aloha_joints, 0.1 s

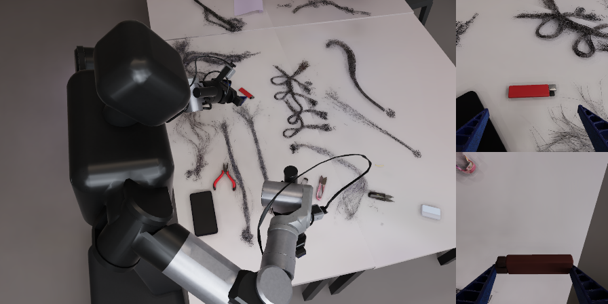R joints -58 -53 62 -103 -56 84 -36, 379 -210 87, 19 -10 -98, 15 -98 13, 78. L joints 8 25 2 -102 -15 40 39, 406 458 63, 75 40 -52, 47 -88 0, 98. Camera 97 -516 1165, 15 53 -84, 96 -27 0
[0.139, 0.436, 0.041, -1.784, -0.268, 0.690, 0.685, 0.94, -1.012, -0.924, 1.074, -1.793, -0.985, 1.461, -0.634, 0.75]

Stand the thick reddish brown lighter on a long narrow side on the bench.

[0.139, 0.436, 0.041, -1.784, -0.268, 0.690, 0.685, 0.95, -0.946, -0.972, 1.096, -1.940, -0.790, 1.401, -0.493, 0.64]
